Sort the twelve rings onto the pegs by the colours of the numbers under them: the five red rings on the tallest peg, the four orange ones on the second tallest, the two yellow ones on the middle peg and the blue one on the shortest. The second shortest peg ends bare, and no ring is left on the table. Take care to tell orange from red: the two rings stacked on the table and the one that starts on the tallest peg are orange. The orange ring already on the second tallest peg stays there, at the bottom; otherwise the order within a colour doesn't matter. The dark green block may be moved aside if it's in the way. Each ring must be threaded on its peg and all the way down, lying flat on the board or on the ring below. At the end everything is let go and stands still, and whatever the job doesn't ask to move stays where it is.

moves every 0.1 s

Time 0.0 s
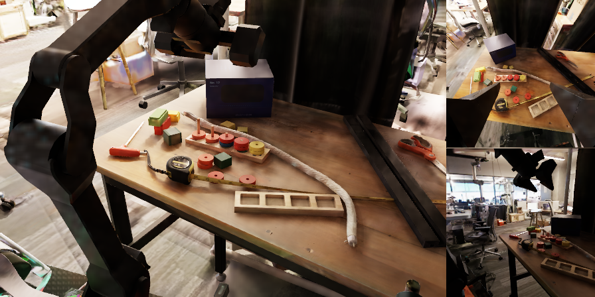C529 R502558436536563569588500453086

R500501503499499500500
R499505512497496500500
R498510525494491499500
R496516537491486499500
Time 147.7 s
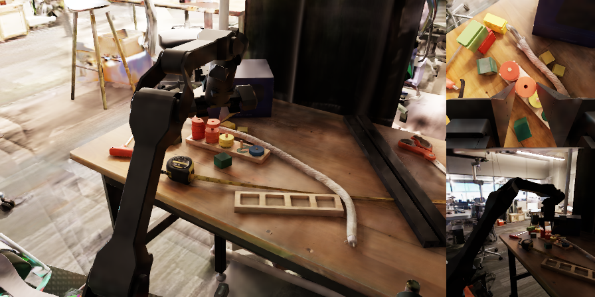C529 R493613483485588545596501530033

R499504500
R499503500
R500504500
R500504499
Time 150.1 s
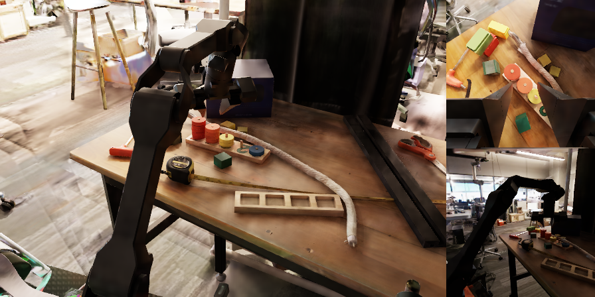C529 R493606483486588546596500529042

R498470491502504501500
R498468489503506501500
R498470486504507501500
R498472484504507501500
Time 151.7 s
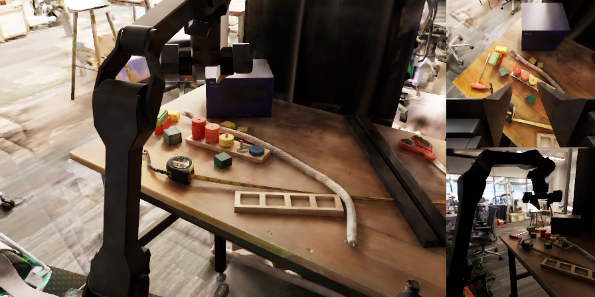C529 R491580468497581559600501504042

hold
hold
hold
hold
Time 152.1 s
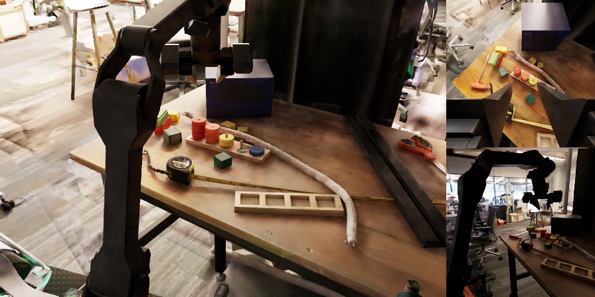C529 R491580468497581559600501504042

hold
hold
hold
hold
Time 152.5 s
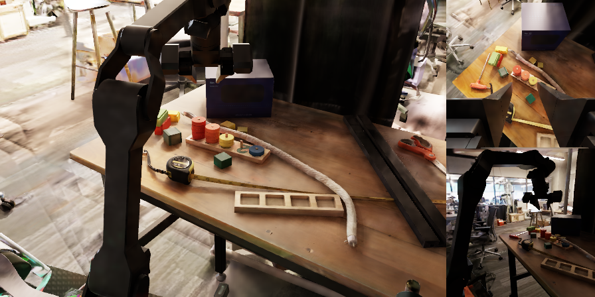C529 R491580468497581559600501504042

done
